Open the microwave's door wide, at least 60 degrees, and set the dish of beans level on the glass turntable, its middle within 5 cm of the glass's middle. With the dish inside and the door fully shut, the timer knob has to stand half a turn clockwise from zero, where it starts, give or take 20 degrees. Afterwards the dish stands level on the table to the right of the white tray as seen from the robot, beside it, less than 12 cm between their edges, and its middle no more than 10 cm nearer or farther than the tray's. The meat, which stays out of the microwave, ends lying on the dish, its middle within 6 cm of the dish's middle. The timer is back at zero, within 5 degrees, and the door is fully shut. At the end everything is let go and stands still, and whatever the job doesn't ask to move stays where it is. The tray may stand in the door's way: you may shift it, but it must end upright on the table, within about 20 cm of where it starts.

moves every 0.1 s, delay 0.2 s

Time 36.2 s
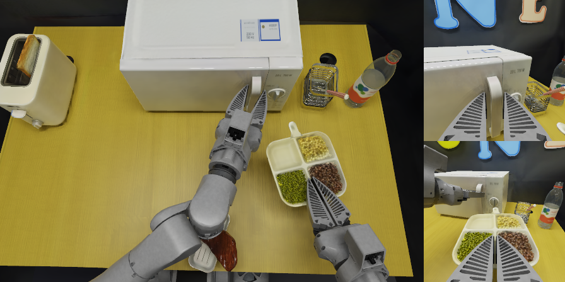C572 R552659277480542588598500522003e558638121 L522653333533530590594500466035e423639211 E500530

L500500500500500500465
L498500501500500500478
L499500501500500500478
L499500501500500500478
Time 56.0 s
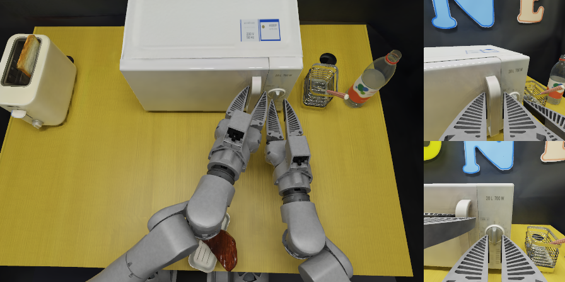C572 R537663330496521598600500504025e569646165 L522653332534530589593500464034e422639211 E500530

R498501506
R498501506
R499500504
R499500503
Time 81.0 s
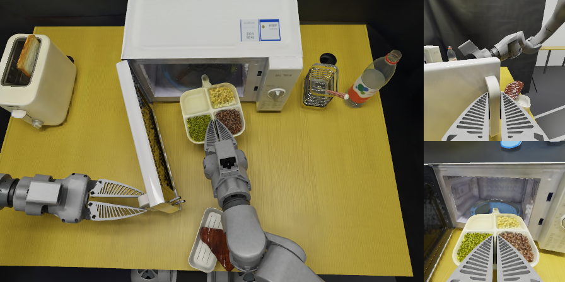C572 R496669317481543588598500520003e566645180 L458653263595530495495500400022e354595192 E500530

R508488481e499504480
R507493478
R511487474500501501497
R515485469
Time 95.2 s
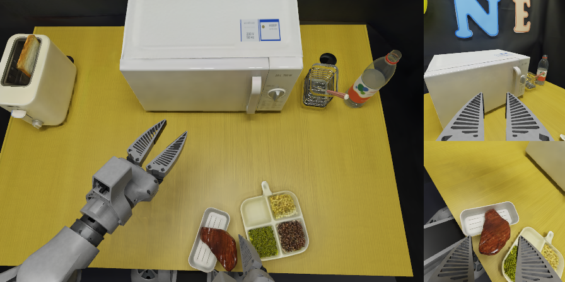C572 R504679235476587543559477578093e601603185 L474640303548531582587500450047e375637177 E500530

R498501507
R498501507
R498502507
R498502507
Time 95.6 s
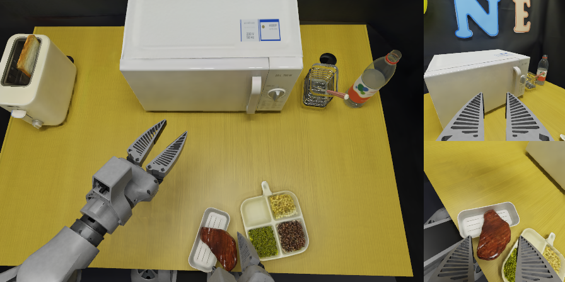C572 R504681236477587543559477578093e600602187 L474640303548531582587500450047e375637177 E500530

R498501505
R499499504501501500460
R499498504501501500460
R500499502501500499460
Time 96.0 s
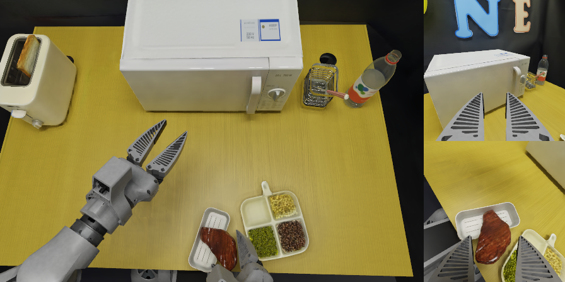C572 R503682237477587544559477577083e600601189 L474640303548531582587500450047e375637177 E500530

R500499501500500499460
R499499501500500500460
R499500501500500500460
hold
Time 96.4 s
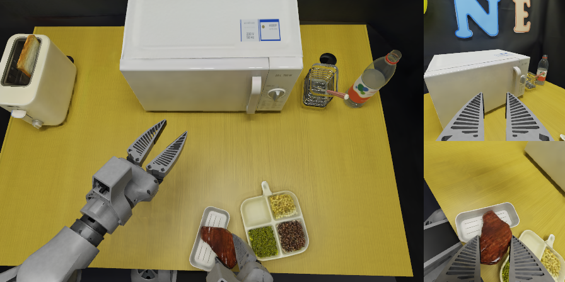C572 R503681238477587544559476577061e600600189 L474640303548531582587500450047e375637177 E500530

hold
hold
hold
hold
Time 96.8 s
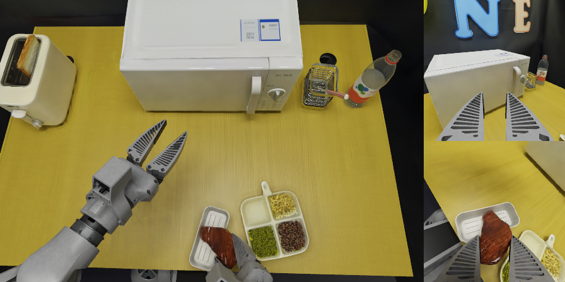C572 R503681238477587544559476577061e600600190 L474640303548531582587500450047e375637177 E500530

R503484498
R506468495
R514468502503500504490
R514480507503502501490
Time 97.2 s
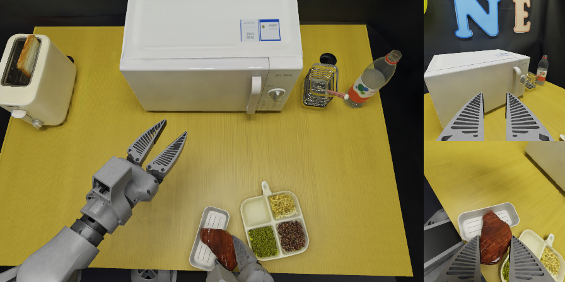C572 R503678237477587543559478577061e601598189 L474640303548531582587500450047e375637177 E500530

R512495501
R503499500
hold
hold
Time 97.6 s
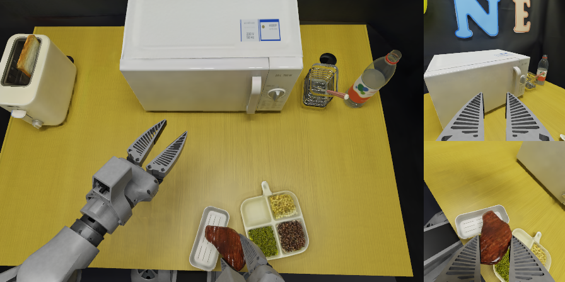C572 R507671238476586546561476576061e604591184 L474640303548531582587500450047e375637177 E500530

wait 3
R506495512499502500490
R511489525499504500490
R514486535500506500490
R509491523500504500490
R510495519501505500490
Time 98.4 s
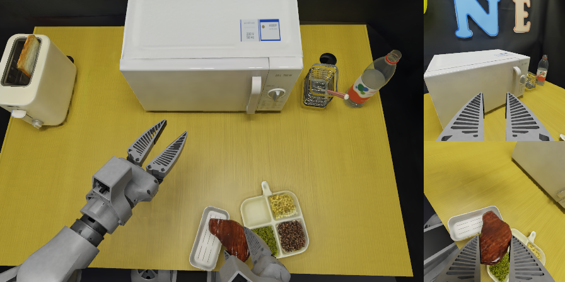C572 R510669244478586546564477574061e604590185 L474640303548531582587500450047e375637177 E500530

R506499510501504501490
R503499505
hold
hold
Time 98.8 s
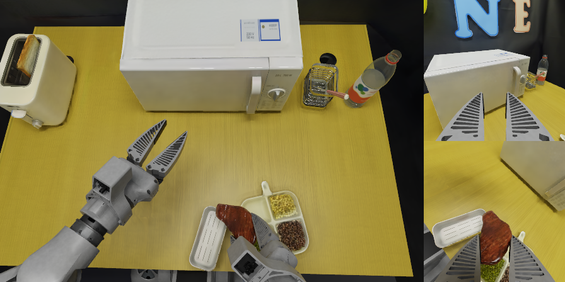C572 R513666250481586548568476570061e604589186 L474640303548531582587500450047e375637177 E500530

hold
hold
R501501509502505502490
R501501509502505502490
R500502503
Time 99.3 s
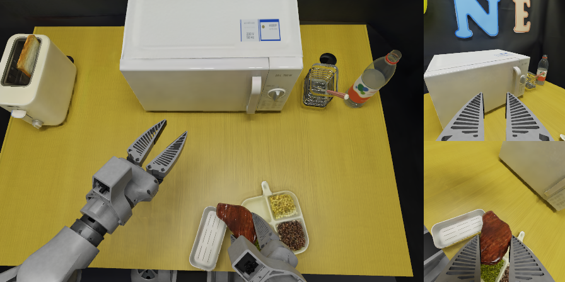C572 R513666251481585549569476569060e604589186 L474640303548531582587500450047e375637177 E500530

hold
hold
hold
Re500501500
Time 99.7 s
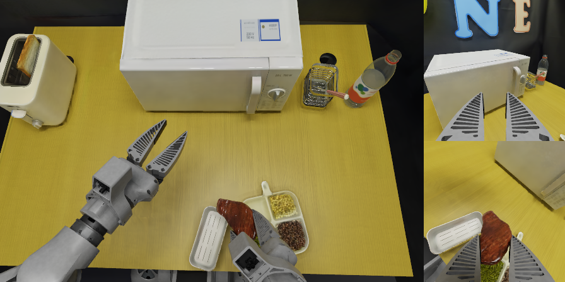C572 R513667253481585550571477566060e604589186 L474640303548531582587500450047e375637177 E500530

R500501501e500501500
R499502502e500502500
R498502504500500501490e500504500
R497503505e500505499
R497507501498501502490e500507498
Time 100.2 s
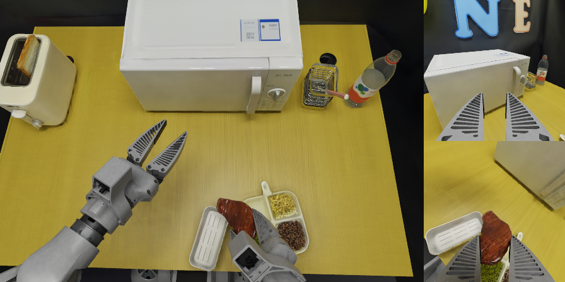C572 R513667254481584551571476566060e604590186 L474640303548531582587500450047e375637177 E500530

R496505503499501503490e500508497
R495509500498501503490e500509495
R496512497497501503490e499510495
R494506503498501504490e499511495
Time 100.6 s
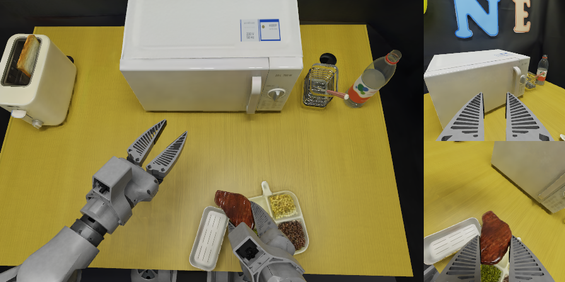C572 R512667257480583552573478565060e603592186 L474640303548531582587500450047e375637177 E500530

R495510500497502504490e499512493
R496511498497502504490e499512492
R497507500498502505490e499511490
R498509498497503505490e499511488
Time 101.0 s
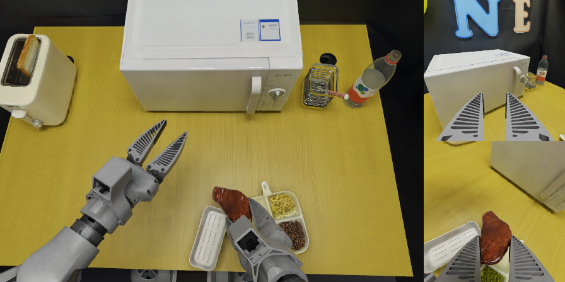C572 R511668260477582552576482563060e603596185 L474640303548531582587500450047e375637177 E500530

R499513494496503505490e499512488
R500506500497504505490e499510487
R503508497496504505490e499509486
R504502501498504505490e500507485
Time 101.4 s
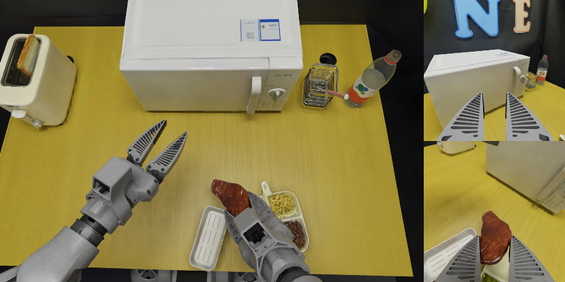C572 R511668264474580553579487559060e602600181 L474640303548531582587500450047e375637177 E500530

R508507497497505505490e500506483
R509506497497505505490e500505483
R511507496496505504490e500504484
R513505497496505503490e500502486
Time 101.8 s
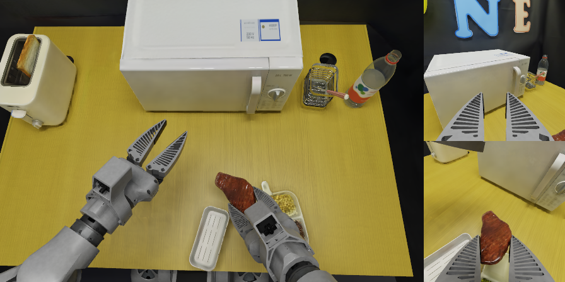C572 R513666267472578555584492554060e602602175 L474640303548531582587500450047e375637177 E500530

R514502499497505503490e501500485
R514502498498504503490e501499484
R514503497498504502490e501498484
R514504496497504502490e501498487
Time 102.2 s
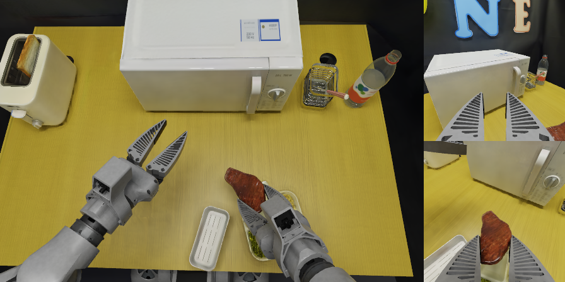C572 R519664269472578557588496548060e603602170 L474640303548531582587500450047e375637177 E500530

R513501498498503502490e501497489
R511502497498503502490e501497490
R509503496498502501490e501497492
R506502498e501498495
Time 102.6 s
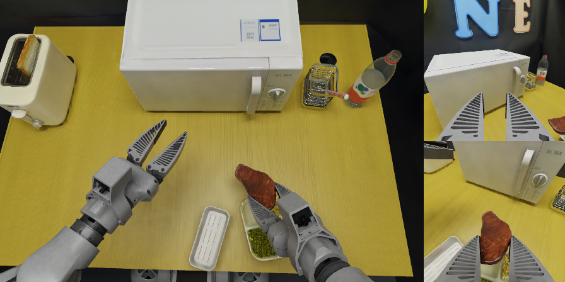C572 R525663270474577558590499543060e603601165 L474640303548531582587500450047e375637177 E500530

R504501498499501500490e500499497
R502501498e500500499
hold
hold
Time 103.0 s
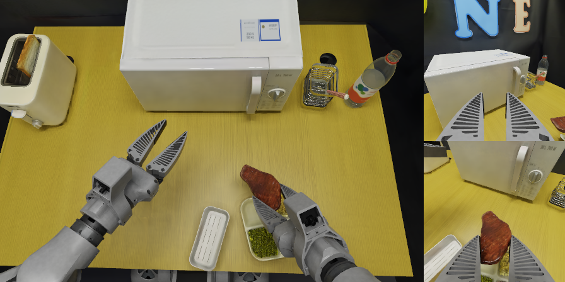C572 R528664270475578557591500541060e603601163 L474640303548531582587500450047e375637177 E500530

hold
hold
hold
R506507490506498504490
R509512484511496506490
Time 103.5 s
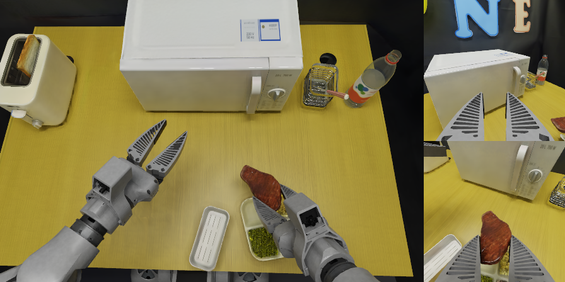C572 R527664269475578557591500541060e602603161 L474640303548531582587500450047e375637177 E500530

R509517478507498507490e470547427
R506513482502500505490e480521452
R506514483504500506490
R507510487506498504490
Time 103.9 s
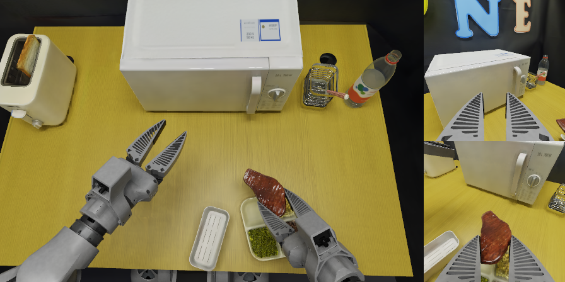C572 R530667266468570564589499545060e595616142 L474640303548531582587500450047e375637177 E500530

R509517476508497507490
R507513481506498505490
R509520475506498506490
R513521476511497507490
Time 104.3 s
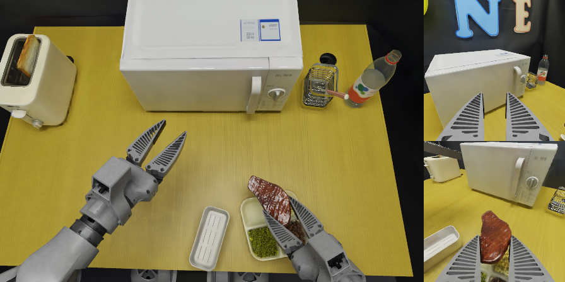C572 R534670261462560570588499548059e586616122 L474640303548531582587500450047e375637177 E500530

R512518480507499506490
R510519488504500503490
R505521492503498502490
R505520493503498502490
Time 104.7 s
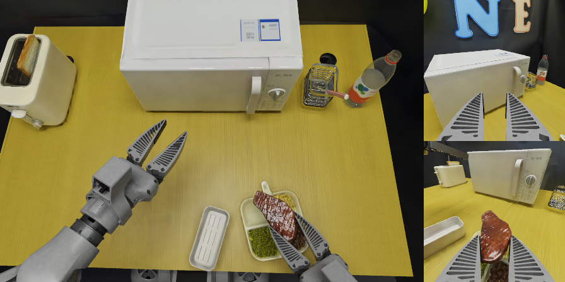C572 R537677254456549575586500550059e577612107 L474640303548531582587500450047e375637177 E500530

R504511497503499501490
R502509499
R500510500
R500509500
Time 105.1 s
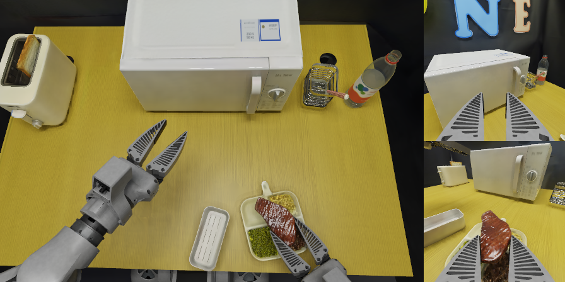C572 R539684251454546576586500552059e574614106 L474640303548531582587500450047e375637178 E500530

R500507500
R499506500
R499505500
R499504500
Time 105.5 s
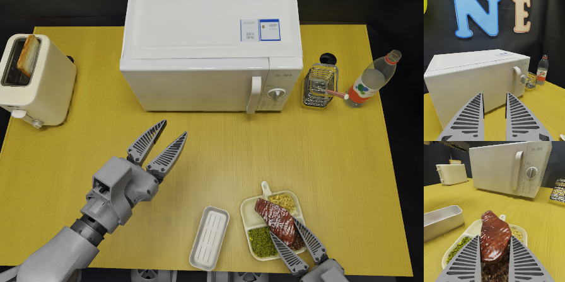C572 R539688251454546576586500551059e573615107 L474640303548531582587500450047e375637178 E500530

R498505500
R498505500
R499503500
hold
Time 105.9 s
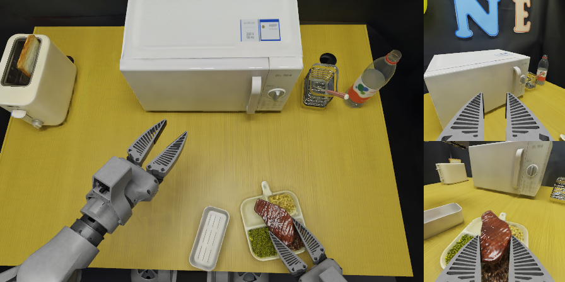C572 R539690251454546576586500551059e573616107 L474640303548531582587500450047e375637178 E500530

hold
hold
hold
R498501500500500500526
R499502500501500500526
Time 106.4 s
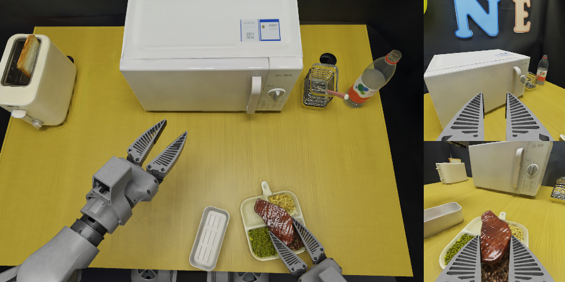C572 R539690251454545576586500552059e573616108 L474640303548531582587500450047e375637178 E500530

R502487497501500500523
R505472494
R505464486
R506463481
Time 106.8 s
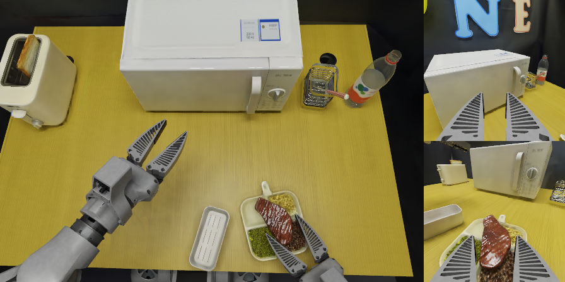C572 R540686251454544577585499552083e573615106 L474640303548531582587500450047e375637178 E500530

R507464478
R508464477
R507474481
R504485486
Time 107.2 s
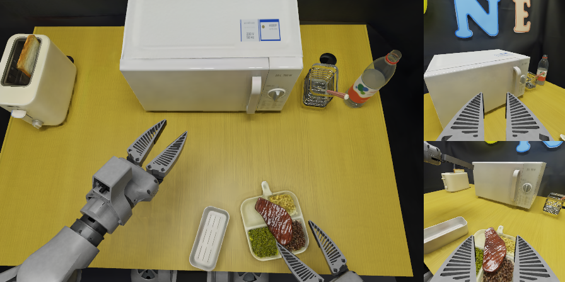C572 R543669246454544577585498552083e573605100 L474640303548531582587500450047e375637178 E500530

R502494492
R500500496
R500501498
hold
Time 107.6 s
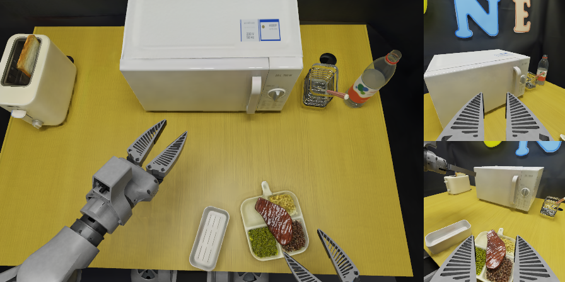C572 R545663242454544577585499552083e571598096 L474640303548531582587500450047e375637178 E500530

hold
hold
hold
hold
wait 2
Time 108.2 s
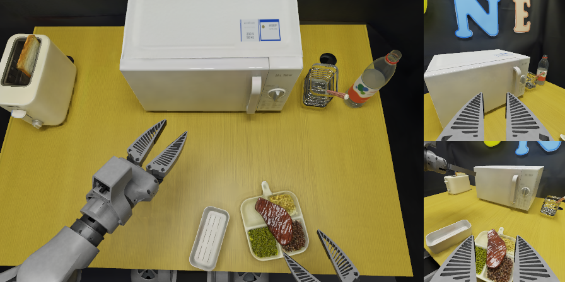C572 R545663242454545577585500552083e571598096 L474640303548531582587500450047e375637178 E500530

hold
hold
hold
hold
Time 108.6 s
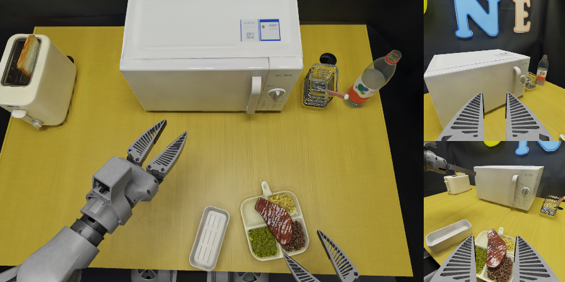C572 R545663242454545577585500552083e571598096 L474640303548531582587500450047e375637178 E500530

hold
hold
hold
hold
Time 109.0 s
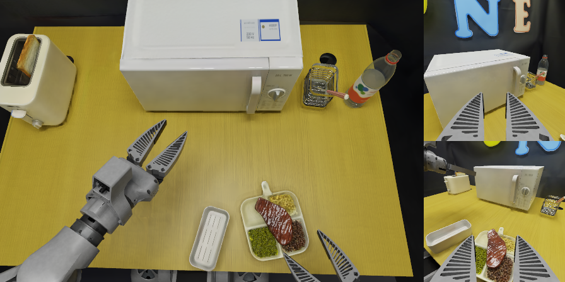C572 R545663242454545577585500552083e571598096 L474640303548531582587500450047e375637178 E500530

hold
hold
hold
hold
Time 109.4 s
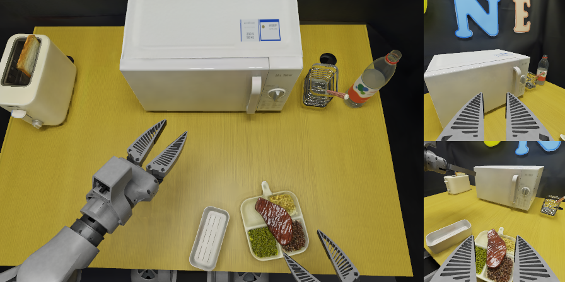C572 R545663242454545577585500552083e571598096 L474640303548531582587500450047e375637178 E500530

done
